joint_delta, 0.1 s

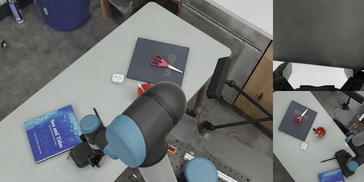R joints -192 -67 136 -146 -89 5, 373 65 22, -21 6 -98, -29 -96 0, 80. Camera 51 342 1304, 26 -43 -86, -85 -52 0

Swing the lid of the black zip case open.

R496497504492493473501
